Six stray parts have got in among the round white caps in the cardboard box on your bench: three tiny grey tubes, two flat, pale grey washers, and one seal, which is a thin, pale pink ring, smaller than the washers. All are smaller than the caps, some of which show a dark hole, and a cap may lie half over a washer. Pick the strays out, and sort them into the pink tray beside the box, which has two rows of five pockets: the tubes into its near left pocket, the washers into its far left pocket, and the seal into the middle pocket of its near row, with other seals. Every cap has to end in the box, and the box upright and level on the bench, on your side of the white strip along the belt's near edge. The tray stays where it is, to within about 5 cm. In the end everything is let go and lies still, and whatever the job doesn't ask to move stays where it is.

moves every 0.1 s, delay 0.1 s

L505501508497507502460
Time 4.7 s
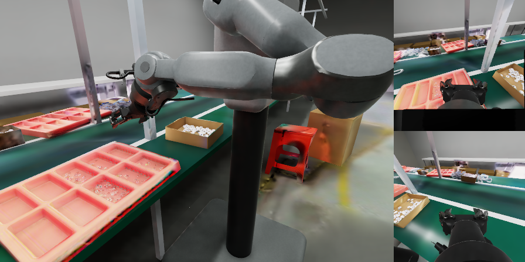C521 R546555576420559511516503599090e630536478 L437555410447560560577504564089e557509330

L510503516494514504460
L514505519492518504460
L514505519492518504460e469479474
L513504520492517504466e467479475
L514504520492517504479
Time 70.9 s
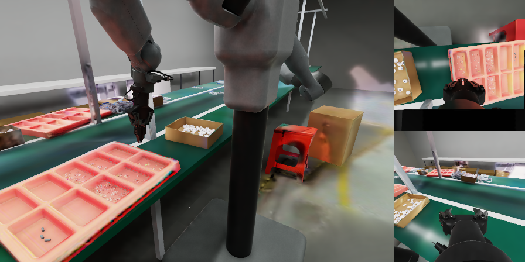C521 R546555576420559511516503599090e630536478 L446573415487599491437484424010e448446348

L475501472498505501490
L475500472498505502490
L475500472499504502490
L476501472499504501490e519497483
L475501473499504501490e509479497
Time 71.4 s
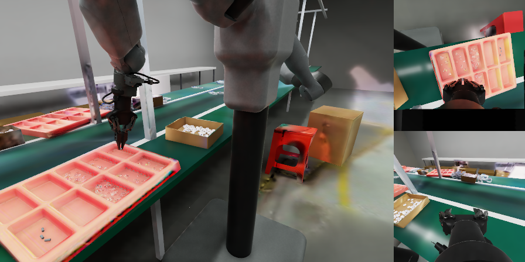C521 R546555576420559511516503599090e630536478 L434573401484598490429482432010e461452332

L473499468497505502490
L475501468497505501490
L474500468497505502490e498462516
L474500468497504502490e494457523
L475500467496505502490
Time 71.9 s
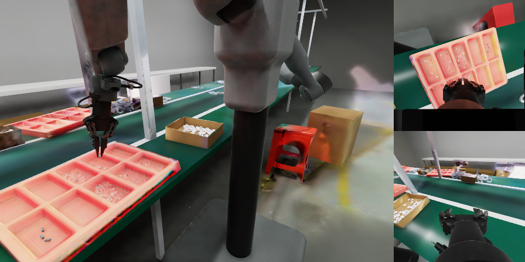C521 R546555576420559511516503599090e630536478 L421572389480597491423478440010e463439334

L477503467497505501490
L475502468498505501490e493474523
L472501468498505502490e489474528
L474502465496506502490
L477506466496505501490
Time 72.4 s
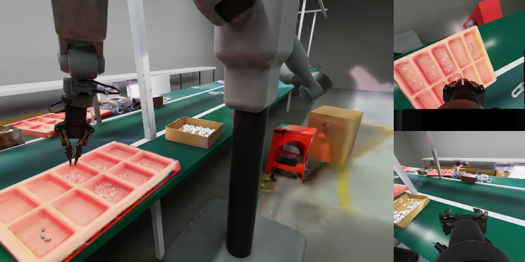C521 R546555576420559511516503599090e630536478 L409573375476597490418475449010e460427343

L476505468497505501490
L475506469498505502490e492500509
L475508468497505502490e491503509
L476511468497505501490
L476512471497505501490
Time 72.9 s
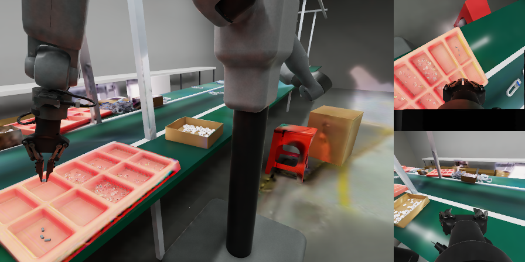C521 R546555576420559511516503599090e630536478 L398577361473596490413471459010e457428346

L485508481498503501490
L487509486499503501490
L488513487499504501490
L488513484498503501490
L492508490
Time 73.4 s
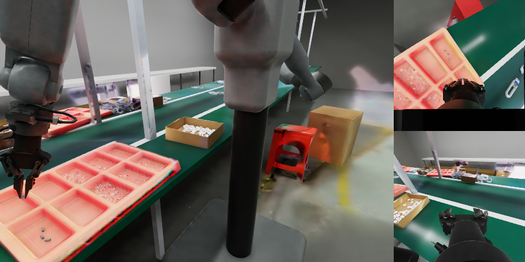C521 R546555576420559511516503599090e630536478 L390582353470595489411469466010e454434346

L494508494
L496510496
L497510495
L497507496
L497506496
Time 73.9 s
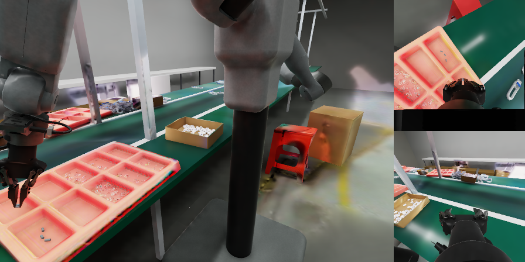C521 R546555576420559511516503599090e630536478 L388587350470595489411468467010e453439345

L497506497500501500490
L498506497
L498506496
L498505497
L498502497
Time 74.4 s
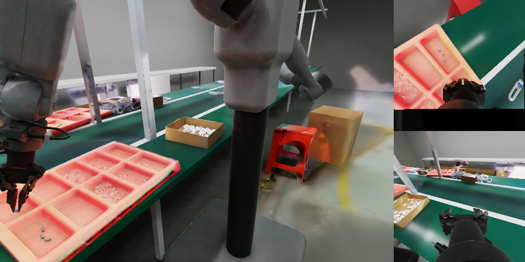C521 R546555576420559511516503599090e630536478 L387590350470595489411468468010e452441345

L499500498
hold
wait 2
L500500499499501500514
L500500499499501500509
L500500499500500500506
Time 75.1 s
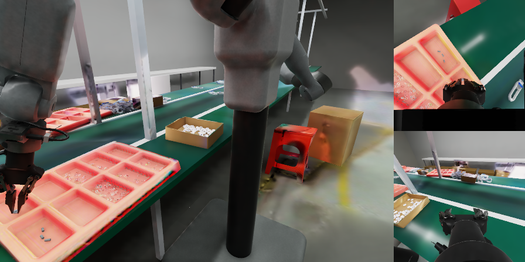C521 R546555576420559511516503599090e630536478 L387590349470595489411468468018e452441345

hold
hold
hold
L505488504
L509475508500501500500
L516473516500504499500
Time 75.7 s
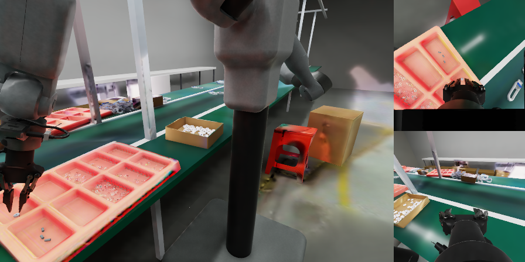C521 R546555576420559511516503599090e630536478 L387587350470595489411468468018e453439345

L521478520500506498500
L526484524500507497500
L526487525500507497500
L527490526500507498500
L527492526500507498500
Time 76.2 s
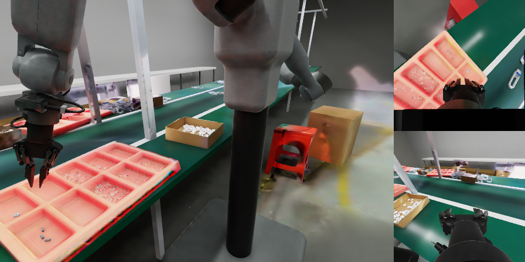C521 R546555576420559511516503599090e630536478 L397577359471595491407470478018e456426350

L528495527500506497500
L527495527500506497500e500487514
L527496529500507498500e499488514
L527497529500507498500
L530500528500507497500
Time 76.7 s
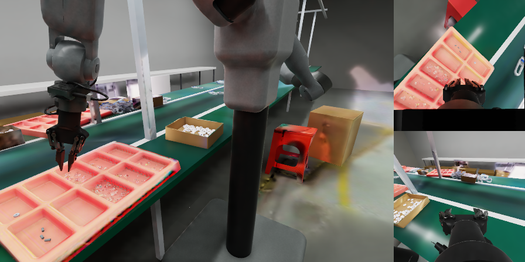C521 R546555576420559511516503599090e630536478 L410573372473596494404473489018e457419355

L527499528500507497500
L527499528499507497500
L526500528499507498500
L527501529500507498500
L528501529500507497500
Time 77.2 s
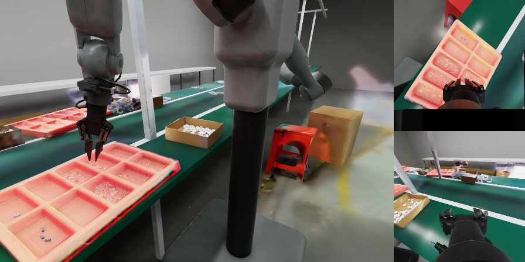C521 R546555576420559511516503599090e630536478 L424573387476597496403476501018e455417359

L527501529500507497500
L526500529500507497500
L527500528500507497500e492501515
L526500529500507498500e490501517
L527501528499507498500
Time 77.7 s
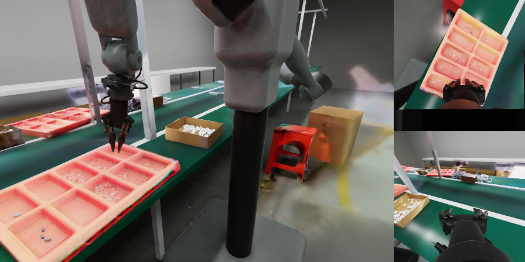C521 R546555576420559511516503599090e630536478 L435573400480598498403480513018e452418365

L527501529500507497500
L527501529500507497500
L526501528500507498500e489501528
L526501529500507497500e489500534
L526500529499508497500
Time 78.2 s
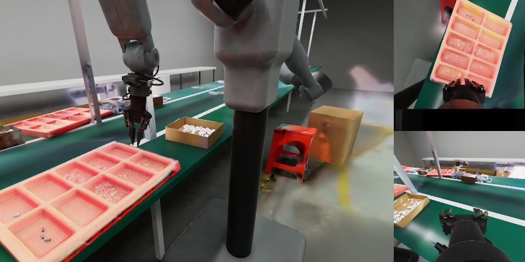C521 R546555576420559511516503599090e630536478 L446573413483598499404483523018e448419374

L525500529499507498500
L526501529500507498500
L525501529500508497500e495500539
L525500529500507497500e497497545
L523500529500507498500
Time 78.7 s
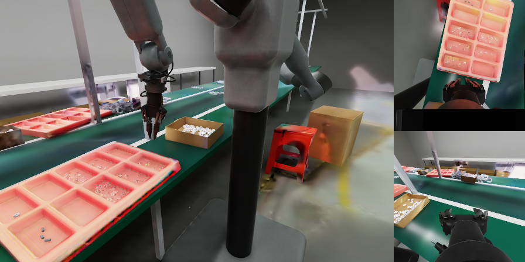C521 R546555576420559511516503599090e630536478 L458573427486599500407487534018e444420390

L524501529500507498500
L524500529499507498500e502501539
L523500530499508498500e505499541
L520500531500508498500
L521501530500507498500
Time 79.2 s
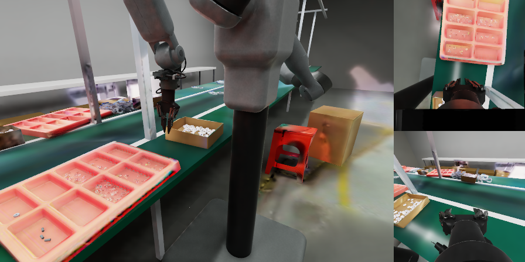C521 R546555576420559511516503599090e630536478 L469573441490599501411491545018e445421409

L520500531500506498500
L519500532500507498500
L515500533500507498500
L514501534500507498500
L511501536500506498500
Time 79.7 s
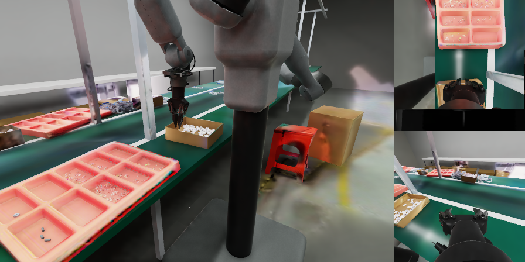C521 R546555576420559511516503599090e630536478 L479573456494600501417494556018e446423422

L510500536500506498500
L506500537500506498500e502509516
L505500537500507498500e501510515
L504501538500506498500
L503502537500506499500
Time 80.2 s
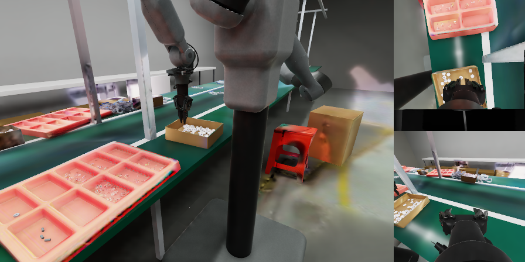C521 R546555576420559511516503599090e630536478 L483574474498600500424498565018e449427432

L500502524501503500500
L500508517501503499500e496514507
L502513515500504499500e495519508
L502513516500502499500
L502507511
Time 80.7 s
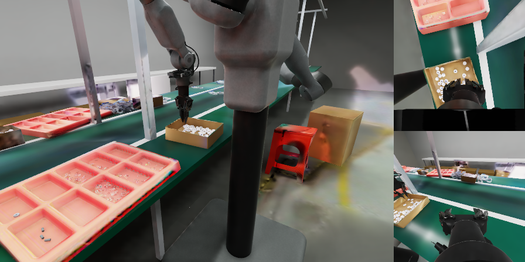C521 R546555576420559511516503599090e630536478 L484577484499600501429499570018e449432438

L501508505
L501510502e494514500
L501510500e493515499
L501508500
L500506501
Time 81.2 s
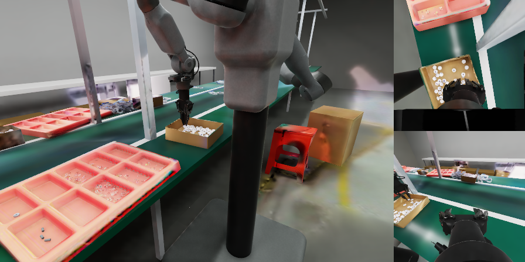C521 R546555576420559511516503599090e630536478 L484582486500600501429499571018e448438440

L500506500
L500507500
L500507500
L500505500e496509498
L500503500e496507497
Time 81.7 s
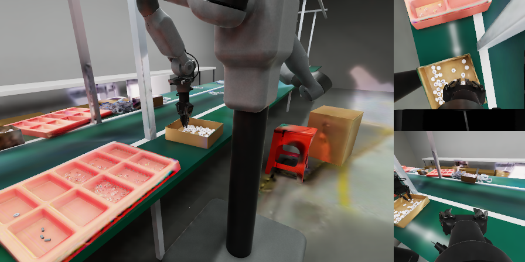C521 R546555576420559511516503599090e630536478 L484584486500600501429499571018e447440440

hold
hold
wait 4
L499502501500502500500
L499504502500504500500
L500505502500503500500
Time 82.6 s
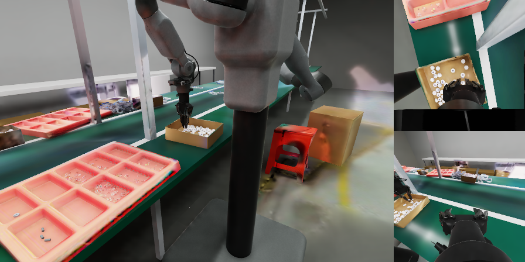C521 R546555576420559511516503599090e630536478 L484585487500600501431499572018e446442440

L501506500
L501507499
L500507499e495510498
L500507499e495511497
L501506499
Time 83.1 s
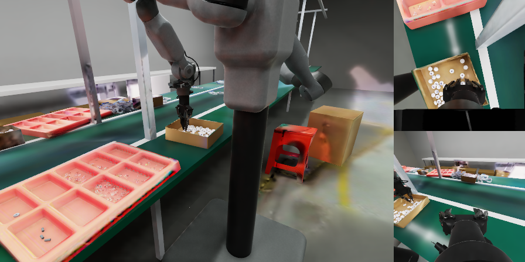C521 R546555576420559511516503599090e630536478 L484588487499600501432499574018e446445441

L501504500
L500503500
L500503500
L500504500
L500504499
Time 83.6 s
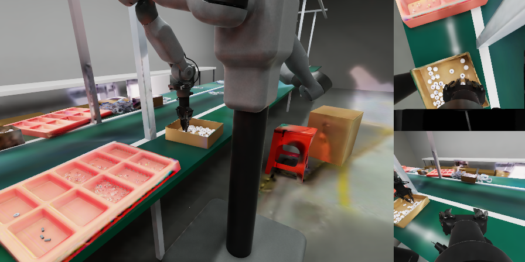C521 R546555576420559511516503599090e630536478 L484590487500600501432499573018e445447441

L500504499
L501504499
L501504500e497506498
L500500500
hold
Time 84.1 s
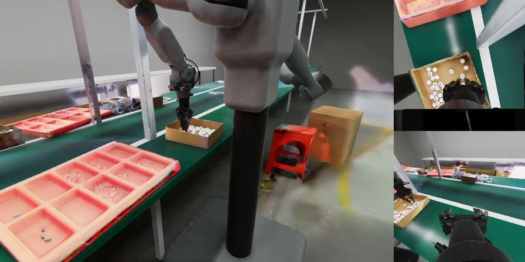C521 R546555576420559511516503599090e630536478 L484591487499600501432499573018e445449441

L500500500
hold
L500501500
L500503500
L500503500500500500481
L500502500500500500481
L498502501500500501490
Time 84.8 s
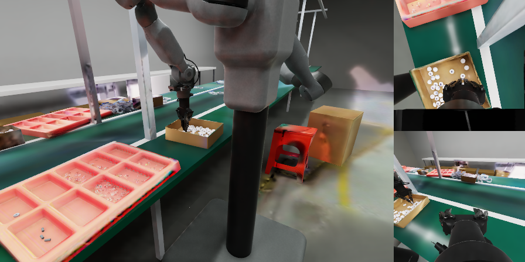C521 R546555576420559511516503599090e630536478 L484591487500600501432500573010e445449440

L499502501500500501490
L499501501501500501490
L499501501
L499502500
L500498502
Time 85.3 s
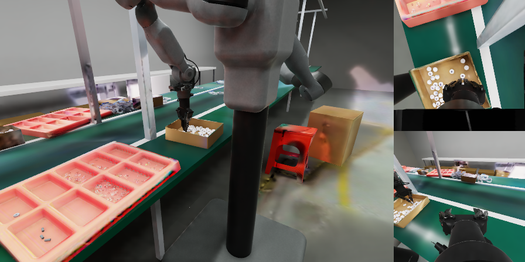C521 R546555576420559511516503599090e630536478 L484591487499600501432499573010e445449440

L502494503
L503483504
L503472503
L503458502
L502449500
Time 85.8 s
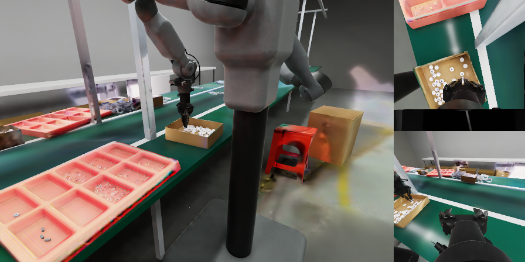C521 R546555576420559511516503599090e630536478 L485583488499600502432498573010e446444439

L501467500e510466494
L501489499e508484502
L501500496
L501500498
L501500498
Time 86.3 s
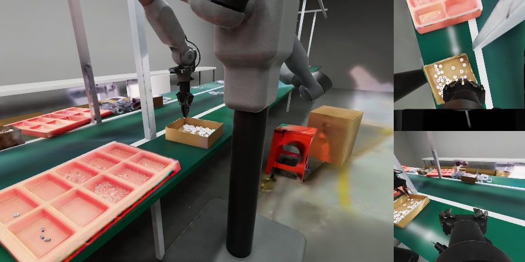C521 R546555576420559511516503599090e630536478 L485573489499600502432498573010e448433436

L501500498
hold
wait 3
L497500486500495501490
L495500472500490502490
L495500462500488502490
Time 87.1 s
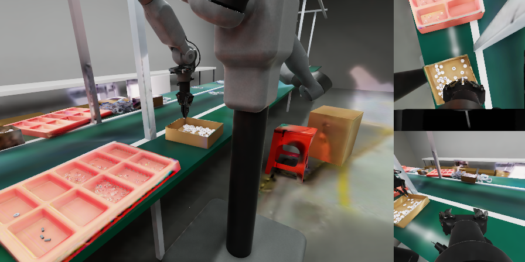C521 R546555576420559511516503599090e630536478 L483573484497600502427496568010e447432433

L496500462501487502490e499486485
L495501462500487502490e504482489
L491500463500488504490
L490500464501488503490
L491500463501488502490
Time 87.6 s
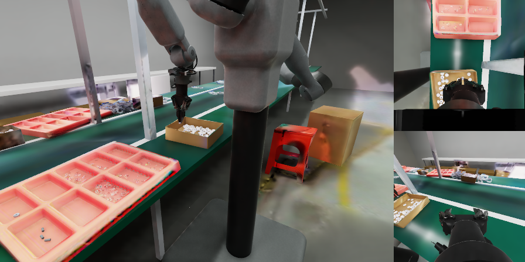C521 R546555576420559511516503599090e630536478 L480573468491600503414491551010e445429425

L488500465501487502490e499490482
L487500466500487502490e501489484
L482499468500488503490
L482500469501487502490
L481500470501487502490
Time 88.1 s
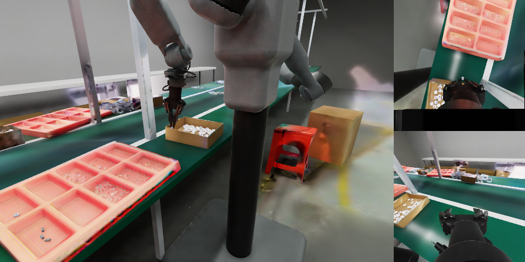C521 R546555576420559511516503599090e630536478 L472573452486599502405486530010e443426414

L480500470501487503490e499494477
L479500471501487503490e501494478
L479500470501487503490
L479500471501486503490
L480500471501487502490
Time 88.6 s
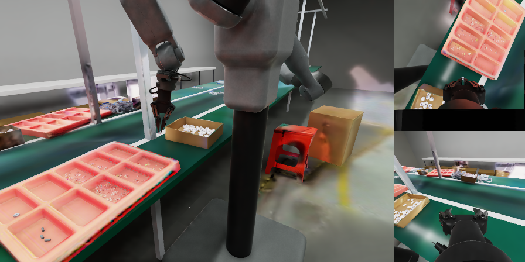C521 R546555576420559511516503599090e630536478 L461573437480598501402480506010e442424400

L478500472501487502490
L477500471501487503490
L476500472501487503490
L477500472501486503490
L475500474501486503490
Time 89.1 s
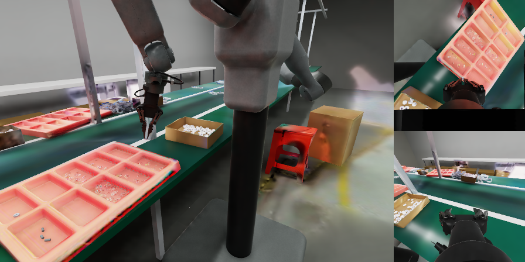C521 R546555576420559511516503599090e630536478 L448573422476597497405476481010e443423384

L475500473501487503490
L474500473502487504490e507502467
L475500473502486503490e508503468
L474500473501486503490
L472500474501486504490
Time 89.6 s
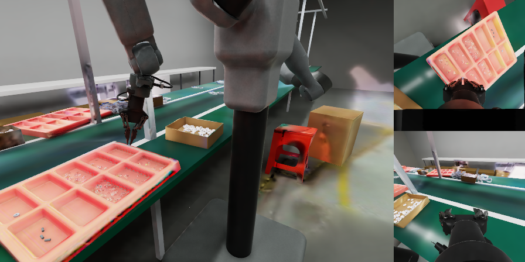C521 R546555576420559511516503599090e630536478 L438573410473596493412472461010e446423371

L474500474501487503490
L474500473501487503490
L473500473501492502490
L473500473
L472499472
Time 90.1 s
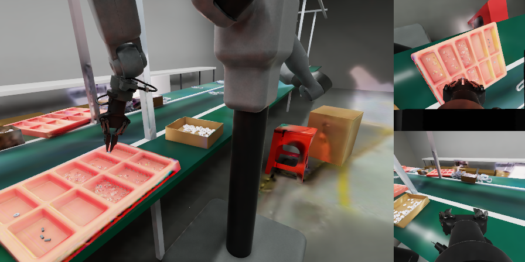C521 R546555576420559511516503599090e630536478 L425573397471595490422470445010e450422363

L472499472
L473500472e507500488
L472501471e506501489
L473501472
L472501472
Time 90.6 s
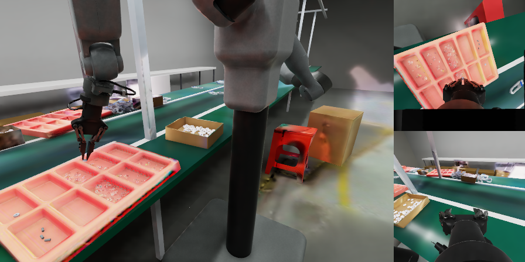C521 R546555576420559511516503599090e630536478 L411573382471595489422470445010e454421357

L472502472
L471503472
L471504472
L472505472
L474508472
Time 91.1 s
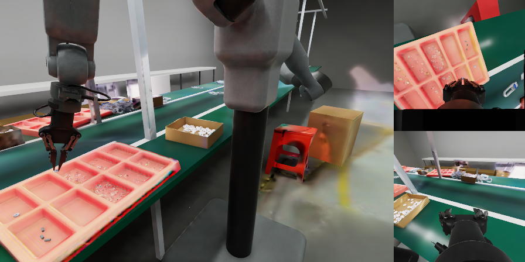C521 R546555576420559511516503599090e630536478 L399574371470595490422470445010e453423356

L473509472
L474511473
L473512475
L483508485
L486510488
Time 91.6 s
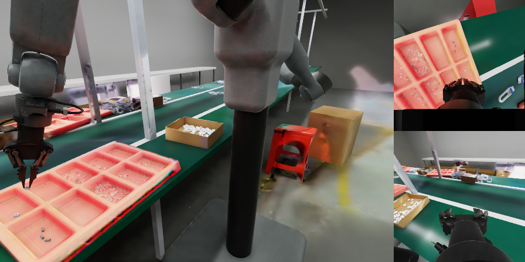C521 R546555576420559511516503599090e630536478 L388579359470595489422469445010e450430354

L487513490
L487514487
L490508492
L493508495
L495510497
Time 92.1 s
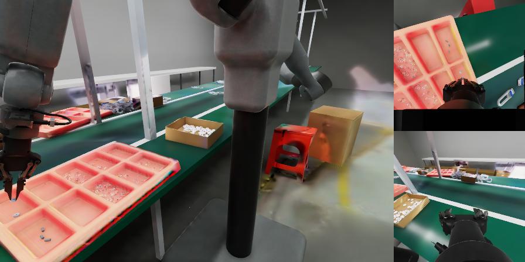C521 R546555576420559511516503599090e630536478 L382584355470595489423469445010e448435354

L497511497
L497508498
L497507498
L497506498
L498507498
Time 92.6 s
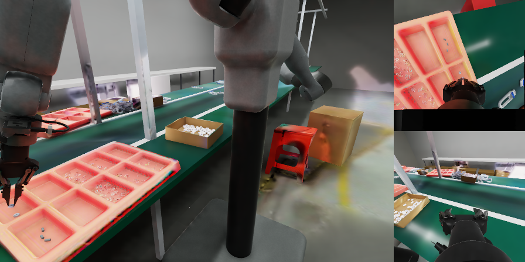C521 R546555576420559511516503599090e630536478 L381588354470595489423469445010e446439354

L498506498
L498505498
L499503499
hold
hold
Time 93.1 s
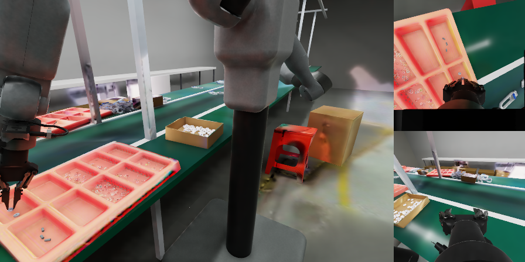C521 R546555576420559511516503599090e630536478 L380590353470595489423469445010e446441354

hold
L500501500500500500514
L499501500500500500507
hold
hold
hold
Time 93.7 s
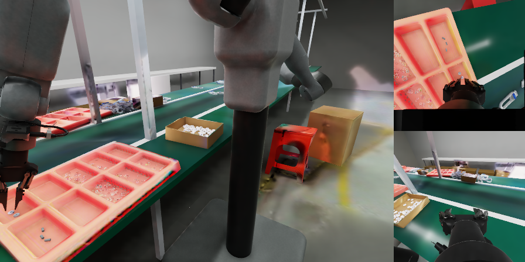C521 R546555576420559511516503599090e630536478 L380590353470595489423469445017e446441354

hold
L505487504
L509474508
L514472516501499500500
L518476521501497499500
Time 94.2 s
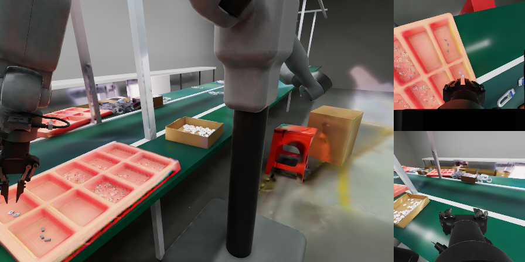C521 R546555576420559511516503599090e630536478 L382584355470595489423469444017e448436353

L523483524501497498500
L523485527501498498500
L525489528501498498500
L524491528501497498500
L525493530501497498500
